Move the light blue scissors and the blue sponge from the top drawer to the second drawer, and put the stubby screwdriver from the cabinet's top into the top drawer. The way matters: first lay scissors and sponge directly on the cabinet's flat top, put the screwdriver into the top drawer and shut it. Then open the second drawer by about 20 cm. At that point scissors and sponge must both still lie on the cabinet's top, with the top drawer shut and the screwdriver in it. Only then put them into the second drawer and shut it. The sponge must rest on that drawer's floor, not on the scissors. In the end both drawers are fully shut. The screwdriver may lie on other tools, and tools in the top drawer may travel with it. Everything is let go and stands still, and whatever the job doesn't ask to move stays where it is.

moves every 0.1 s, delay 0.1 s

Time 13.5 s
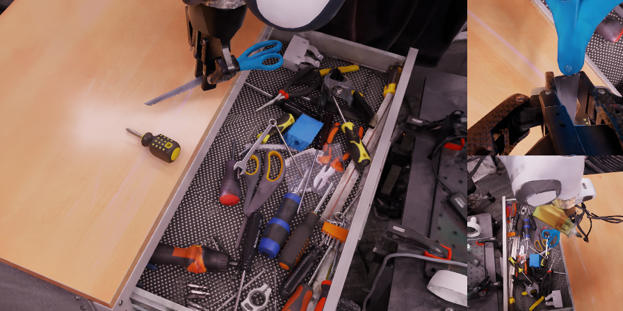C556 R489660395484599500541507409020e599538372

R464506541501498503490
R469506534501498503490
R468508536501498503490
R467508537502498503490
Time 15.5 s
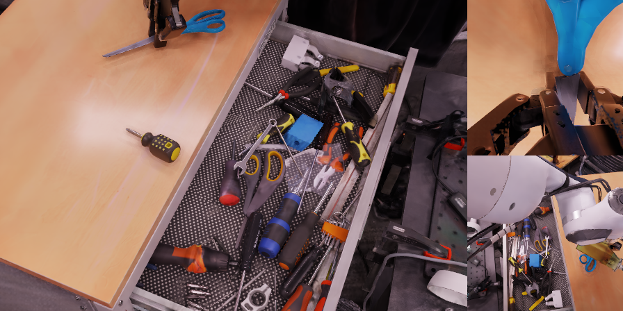C556 R468673429476597499542509410020e580554394

R491509505503499501521
R492508505503499501521
R492509505503499500514
R492509505503499500506
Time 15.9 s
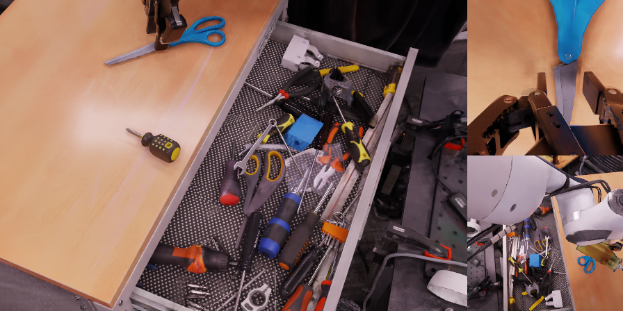C556 R467673429475597499542510410038e579555394

R492509505503499500500
R493508503
R494506502
R496503501
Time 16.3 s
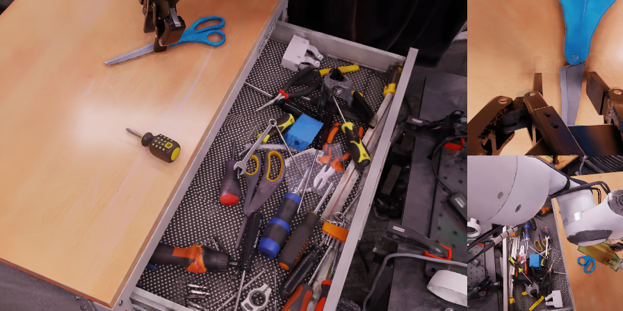C556 R466675430475597501543512411041e578556394

hold
hold
R501498500
R505486500
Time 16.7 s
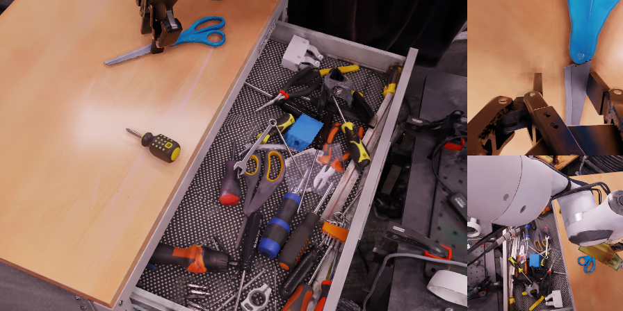C556 R465676430475597501543512410041e577556394

R508473499
R522462492503498499510
R537455483505496497510
R551465475507495496508
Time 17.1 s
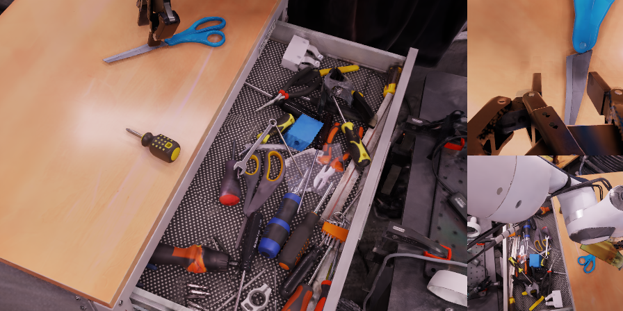C556 R464670431474596503543514411046e579554393

R561477469508494494500
R566489466508493494500
R555495473506495495500
R553497476507495497500
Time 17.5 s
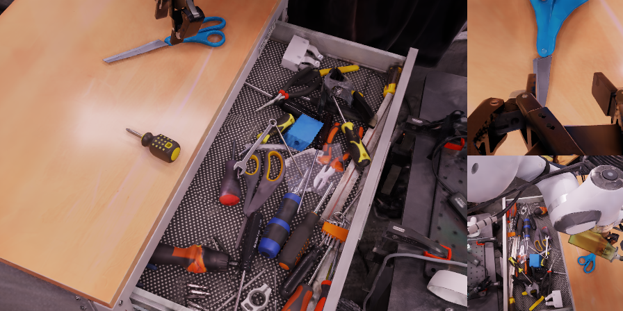C556 R477664423478597509549519415051e588545384

R553498477508495497500
R556498475509495497500
R548497479507496498500
R550496478508496498500
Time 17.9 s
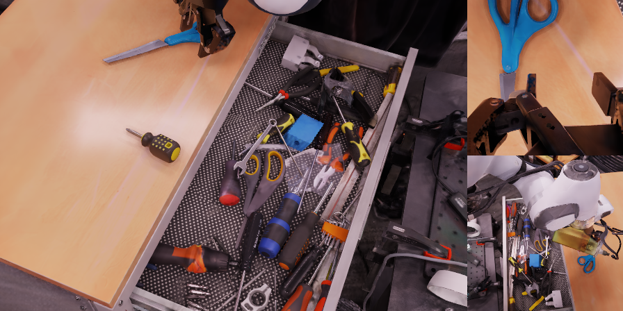C556 R488664416480597515554523419051e595541378

R552495479509496498500
R556496477509495497500
R548496480507496498500
R549498480508496498500
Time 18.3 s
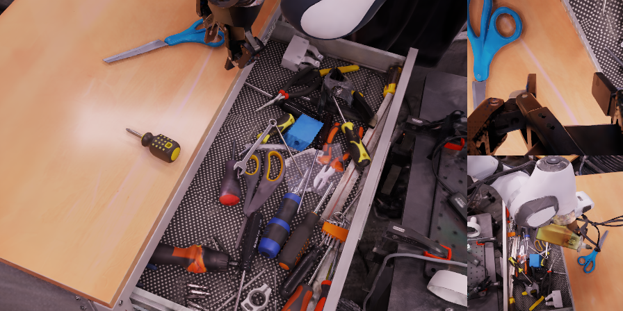C556 R498664410482596521559528424051e602537372

R550500480509495498500
R554502477510494498500
R546502480507496498500
R545506479508496498500
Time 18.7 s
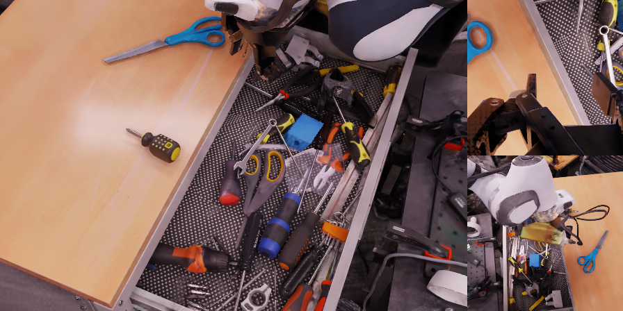C556 R507665405483595527563531429051e608535366

R545510479509495498500
R547516477510494497500
R541514482508495498500
R538519485508496498500
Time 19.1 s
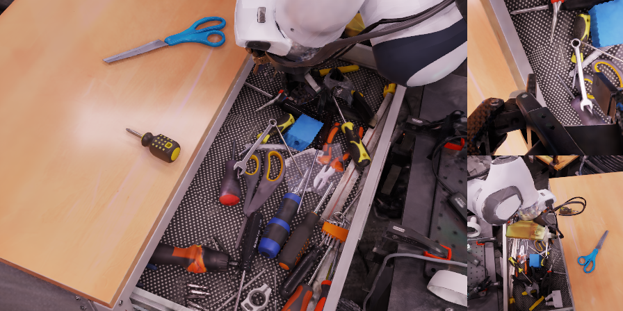C556 R518669397484593534568535436051e613534361

R535521489509496498500
R533523490508496498500
R530523490507497498500
R523519493505498498500
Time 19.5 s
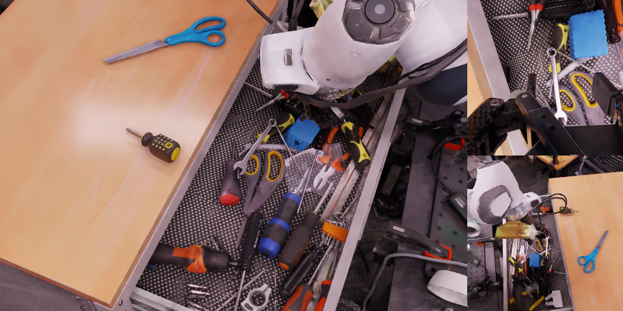C556 R524674393483590540571539442051e614534360

R519517495504498498500
R516516497503499498500
R516515499503499497500
R515514500503500497500
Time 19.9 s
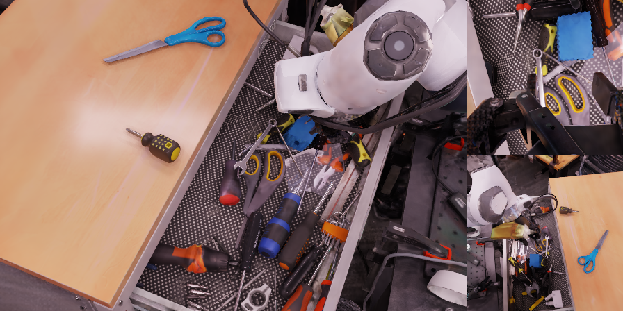C556 R528679390482589543573541446051e612534360

R515513500503500497500
R515512501503500497500
R514511501504500497500
R514510502504500497500
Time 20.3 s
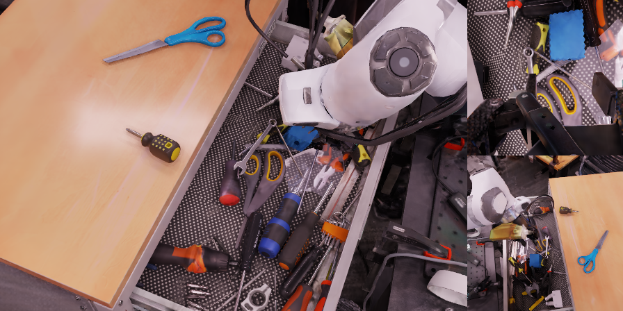C556 R529682388482588544574541447051e610534361

R512508503503500497500
R511505505503501498500
R510504506502501498500
R509503506502501498500
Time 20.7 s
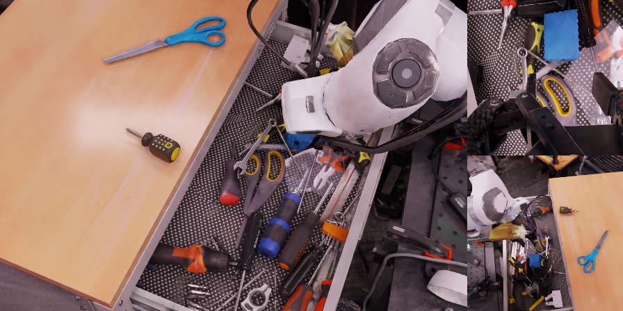C556 R530683388483588544574541448051e609535362

R509503506502501498500
R509503505502501498500
R508502504
R507501503
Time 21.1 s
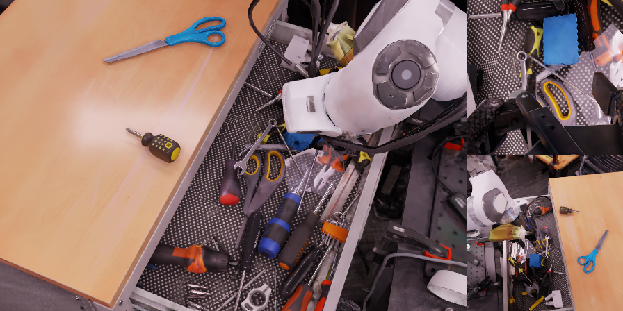C556 R532683389484588545575541448051e609535362

R504500502
R502499501
hold
hold
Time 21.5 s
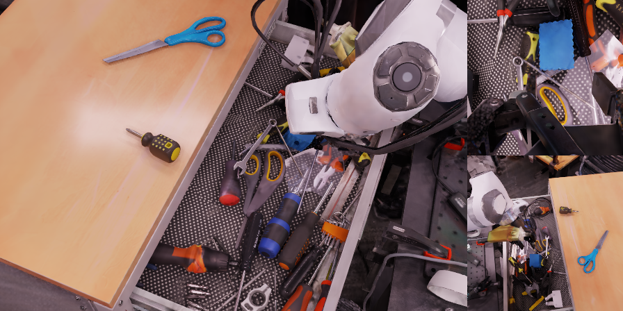C556 R533684389485588546575541447051e608535362

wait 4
R497512504
R494525507501499500500
R491537511
R487547512
R485547511496500499500
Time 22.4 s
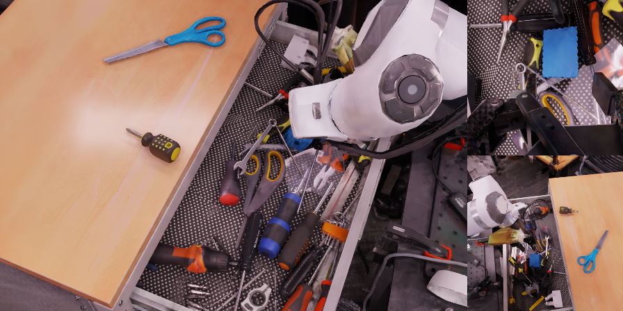C556 R533688392483585550575544451051e603536367

R486545511495501498500
R488539509496501498500
R490533508497501499500
R492526505
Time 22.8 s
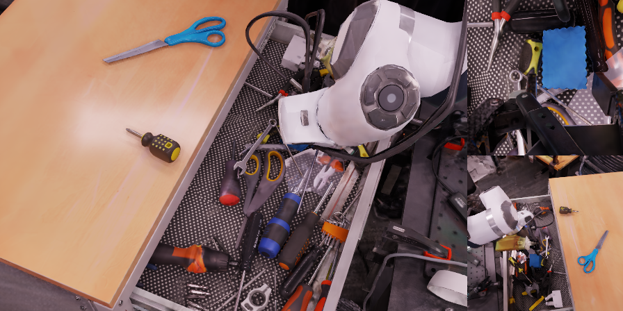C556 R530697396483586548575543450051e594541377

R494521504
R495516503
R496513502
R497510502
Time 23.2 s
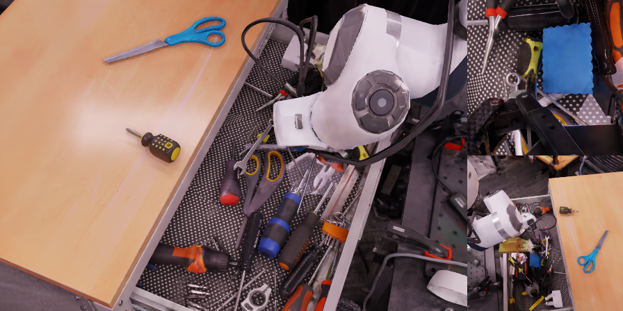C556 R529700397483586548575542449051e590543381

R498509501
R499509501
R499509501
R499508500498500499460
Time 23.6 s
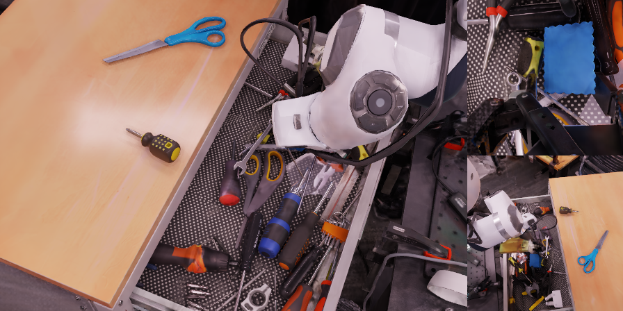C556 R529701397483586547575542449051e590544382

R499506500499500499460
R499504499499500499460
R499501498499499500461
R500500498500499500468
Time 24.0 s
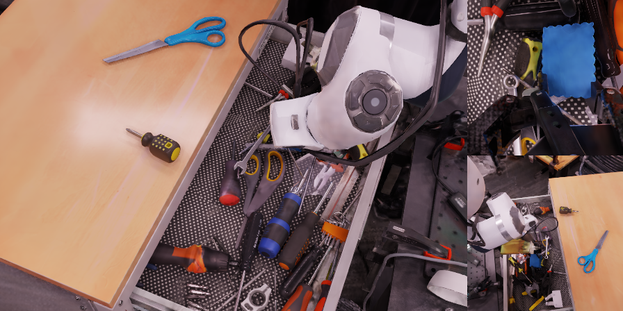C556 R529702397484587547575541448032e588545383

R500499498500499500468
R500499498500499500468
hold
hold
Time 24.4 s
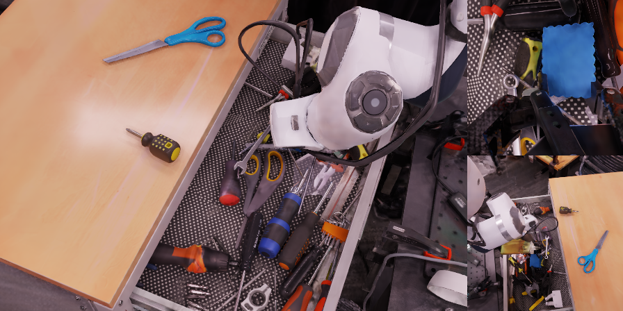C556 R528702397484587547575541449032e588545383

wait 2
R503494497
R506488496
R510480495
R513472494
R512455497
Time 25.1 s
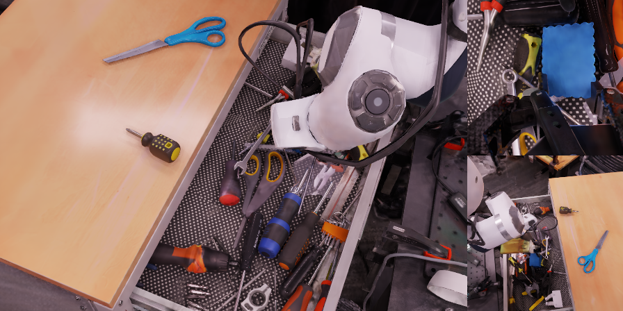C556 R529701396483588545576541449032e590543381

R511439499
R510428502
R510422504503500501490
R511440505504500501490
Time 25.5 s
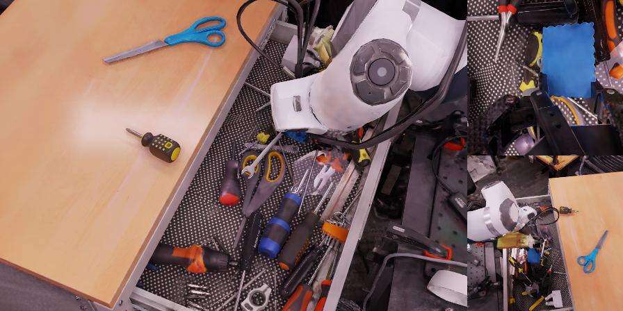C556 R528689394485589543576538447032e600538371

R513460505504500501490
R514480504503500501490
R514493503
R511499502
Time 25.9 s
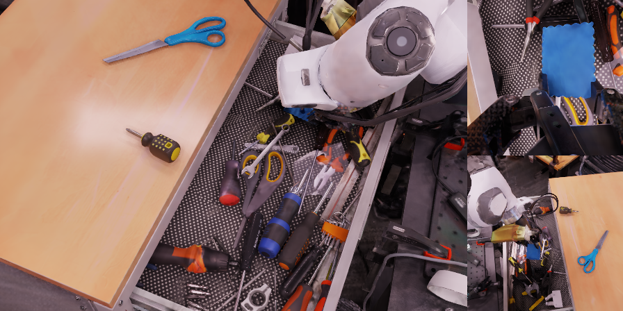C556 R529676395482587546575542449032e614534359

R509500502
R506499503
R504498503
R502497503
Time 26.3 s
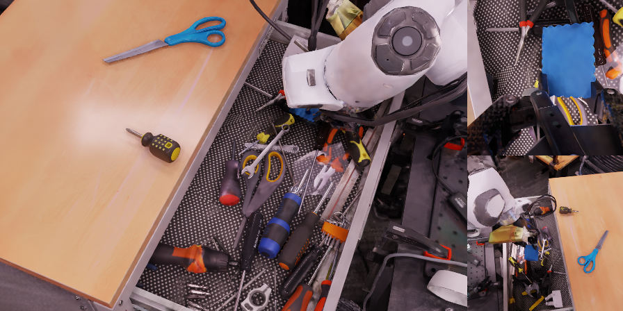C556 R531677395484587546575541449032e615534357

R501498502
hold
hold
hold
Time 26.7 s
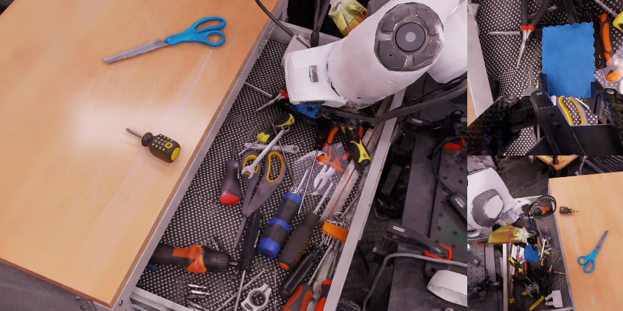C556 R532676395484587546575541449032e616534357

hold
hold
hold
R490488500501500499490
R480475501
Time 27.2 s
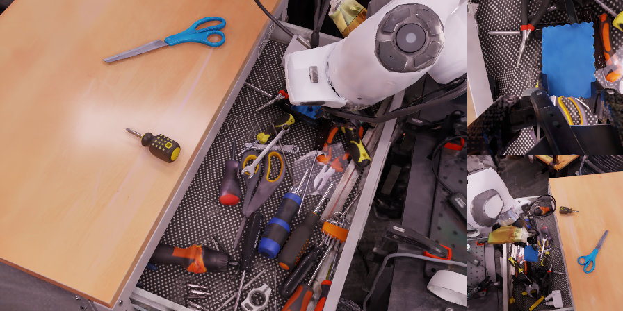C556 R532676395484587546575541449032e616534356

R464462502503500499490
R452453504506500498490
R448463504506500497490
R447477503505500497490
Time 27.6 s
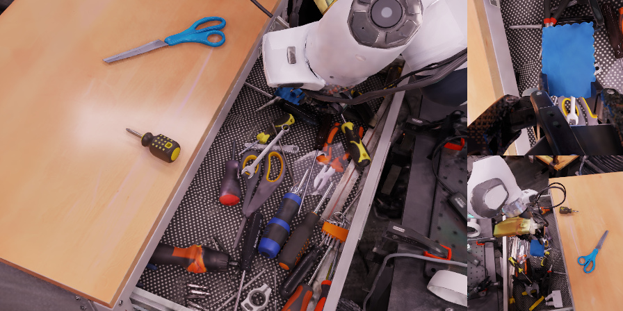C556 R520664397483586548575543450032e617534355

R449492502503500496490
R448503502502500495490
R445508503502500495490
R443510504502500495490
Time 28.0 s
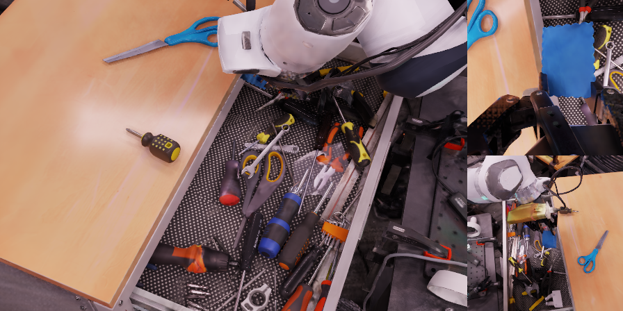C556 R507660397484585550576543451032e610535360

R442510505503501496490
R441510505503501497490
R441510505504502497490
R443518505504502498490
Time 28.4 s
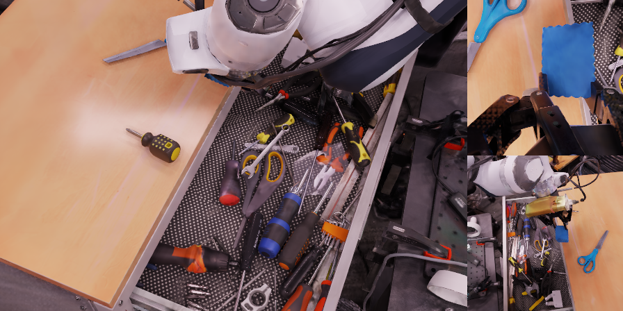C556 R495660398486585551578541452032e600537367

R445525505504502498490
R459525505504502498490
R473529505503502498490
R484529506504503499490
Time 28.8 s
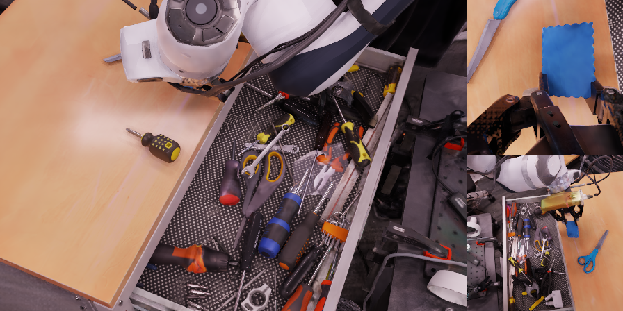C556 R482665398487585551579540453032e588543375

R490525507504503500490
R493520507504502500490
R494515506504502500490
R494512506504502500490
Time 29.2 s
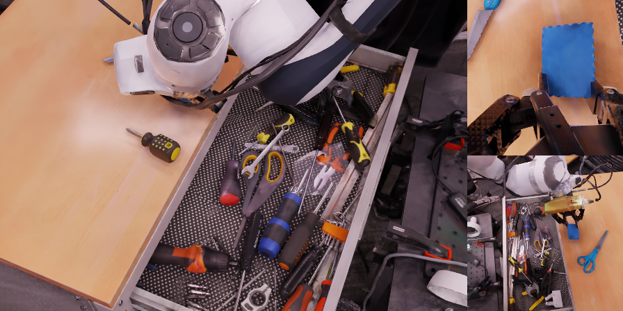C556 R481670399488585551579539452032e584546377

R493509506504502501518
R493507506505501501518
R494506506505501501518
R494506505504501500512
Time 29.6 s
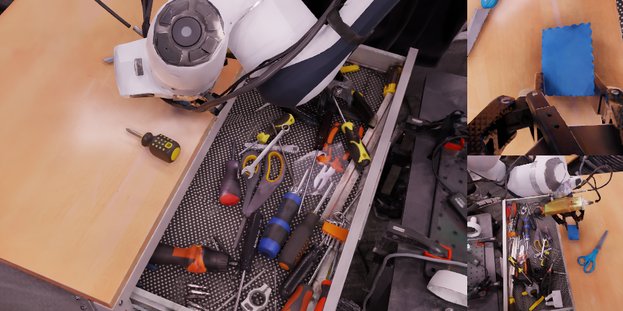C556 R481671399488585551578539452042e583546378

R495506505504502500500
R495506506504502500500
R496506505504502500500
R497504503
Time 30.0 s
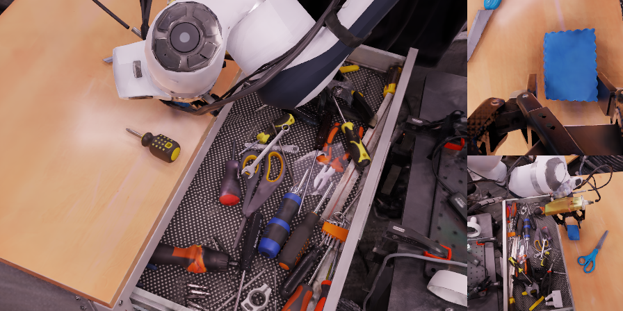C556 R480672400489584553578541452050e581547378

R498502502
hold
hold
R501498500
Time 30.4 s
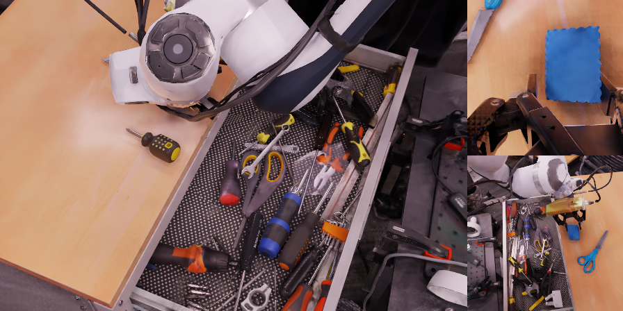C556 R479673400489583555578541452050e580548378

R503489493
R504479487
R506466482499501500500
R508456479498502500500
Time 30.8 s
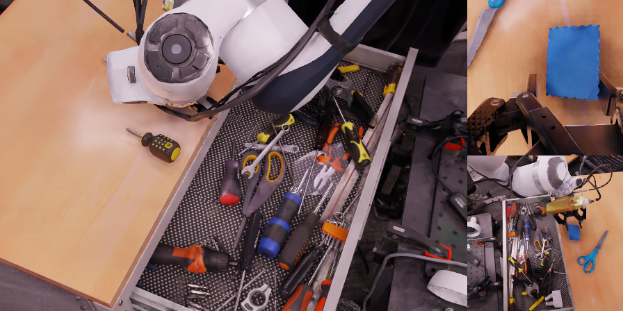C556 R478671399489583555577542452050e580548377

R509461479495509501528
R510470481493515502528
R509483482491520503527
R507492482489524504518
